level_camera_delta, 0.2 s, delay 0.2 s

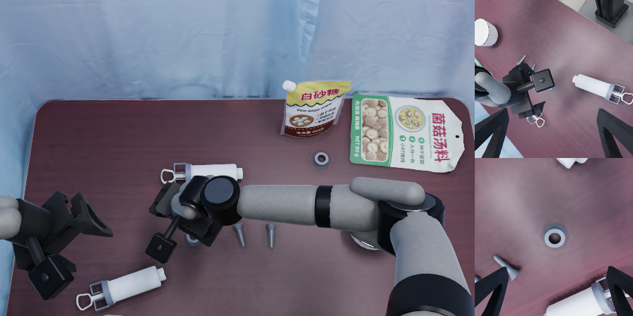R -96 1059 304, -5 100 -5, -86 -2 51, 89. L -223 811 195, 55 83 -10, -72 41 -56, 78. Camera 1166, 0 92 39, 100 0 0

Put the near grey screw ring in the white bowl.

R508509499506497494500 L500500500500500500501
